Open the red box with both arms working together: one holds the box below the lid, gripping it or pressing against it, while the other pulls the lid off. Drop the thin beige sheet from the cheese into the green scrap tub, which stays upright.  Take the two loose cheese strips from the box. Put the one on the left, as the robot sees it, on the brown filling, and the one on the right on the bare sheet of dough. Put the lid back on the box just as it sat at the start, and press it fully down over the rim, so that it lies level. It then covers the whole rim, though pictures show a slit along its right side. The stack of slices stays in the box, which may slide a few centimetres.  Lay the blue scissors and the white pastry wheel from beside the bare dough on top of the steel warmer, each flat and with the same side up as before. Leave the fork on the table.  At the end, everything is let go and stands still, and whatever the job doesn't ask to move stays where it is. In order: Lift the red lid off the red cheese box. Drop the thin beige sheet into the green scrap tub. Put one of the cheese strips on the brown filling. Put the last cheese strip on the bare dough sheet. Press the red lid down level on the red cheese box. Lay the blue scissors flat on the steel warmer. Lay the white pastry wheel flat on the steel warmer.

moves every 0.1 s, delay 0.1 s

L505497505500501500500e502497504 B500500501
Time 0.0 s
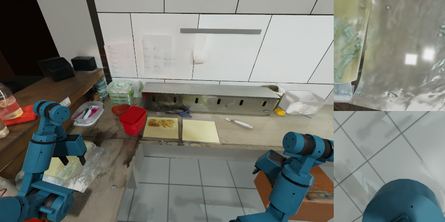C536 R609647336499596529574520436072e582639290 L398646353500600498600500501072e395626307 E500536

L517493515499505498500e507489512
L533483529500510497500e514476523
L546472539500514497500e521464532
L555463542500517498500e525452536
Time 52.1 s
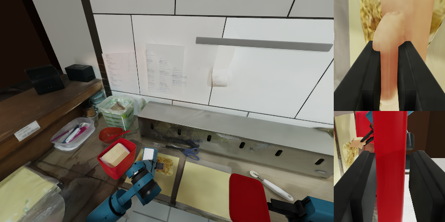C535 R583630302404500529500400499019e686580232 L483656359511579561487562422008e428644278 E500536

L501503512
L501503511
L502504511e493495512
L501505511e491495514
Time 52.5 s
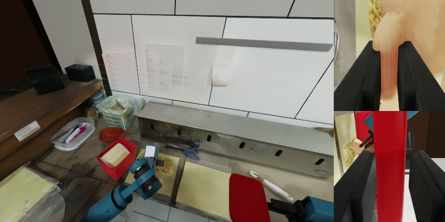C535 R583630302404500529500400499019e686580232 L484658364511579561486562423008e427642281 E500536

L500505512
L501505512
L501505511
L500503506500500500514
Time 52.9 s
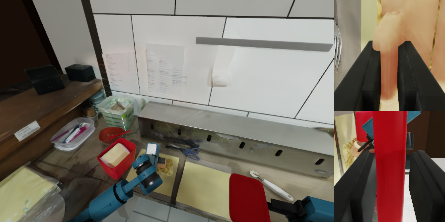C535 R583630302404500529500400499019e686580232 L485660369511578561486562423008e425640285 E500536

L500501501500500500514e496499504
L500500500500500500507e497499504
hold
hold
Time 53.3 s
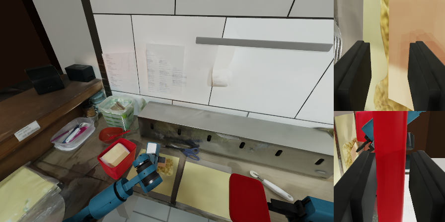C535 R583630302404500529500400499019e686580232 L485661370511578561486562423021e424640287 E500536

hold
hold
hold
L500494499
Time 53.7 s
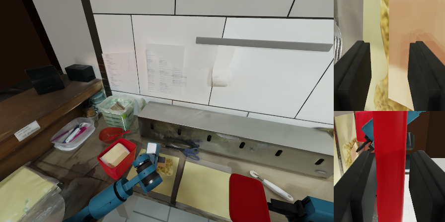C535 R583630302404500529500400499019e686580232 L485661370511578561486562423021e424640287 E500536

L500488497
L500487497
L500487497
L500487496
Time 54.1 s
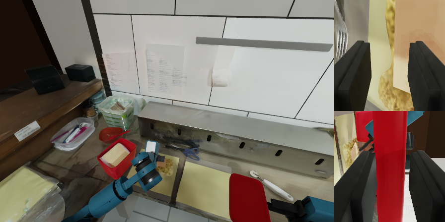C535 R583630302404500529500400499019e686580232 L484657369510579561486562422021e425639288 E500536

L500487496e498495508
L500487496e497495510
L499487497
L500487497
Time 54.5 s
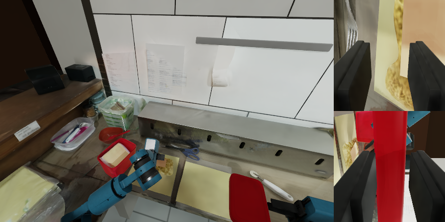C535 R583630302404500529500400499019e686580232 L483651367510579561486562423021e425637290 E500536

L500487496
L500493498
hold
hold
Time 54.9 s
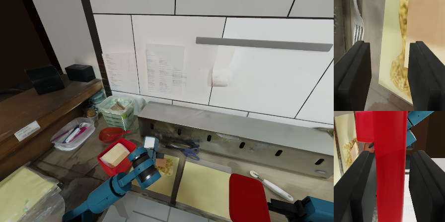C535 R583630302404500529500400499019e686580232 L483648366510579561486562423021e426636292 E500536

hold
L495497502499497499500e501497504
L481490506495487498500e504489513
L467481509492477496500e507479523
L462472508491472495500e508473528
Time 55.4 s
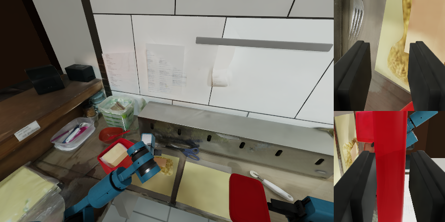C535 R583630302404500529500400499019e686580232 L477645367504582558499558418021e427633295 E500536

L464469503491472495500e509471527
L472472499493477495500e508474522
L483481498496485497500e505483513
L494492500499495499500e502493505
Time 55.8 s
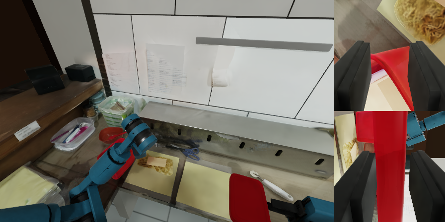C535 R583630301404500529500400499019e686580232 L463634368490588545534546418021e430623305 E500536

hold
hold
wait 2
L497501500499497500500e501499501
L490503497497490499500e500497502
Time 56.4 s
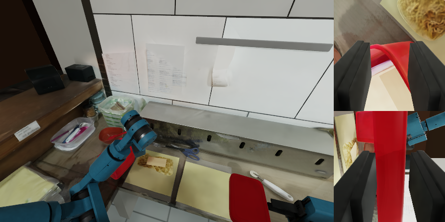C535 R583630301404500529500400499019e686580232 L462633368489589544537545419021e431621306 E500536

L481504494494482497500e499495504
L475505492493476497500e498494506
L473504490493473497500e498493506
L473503488493474498500e498493506
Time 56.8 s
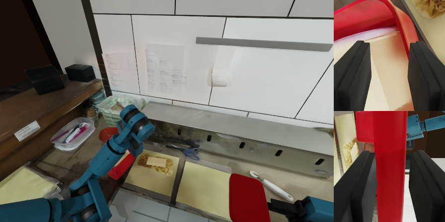C535 R583630301404500529500400499019e686580232 L453635365481593531563536431021e430619308 E500536

L477502488493476499500e498494505
L483500490495481499500e499494504
L490499494497489500500e499497503
L496500498499496500500e500499501
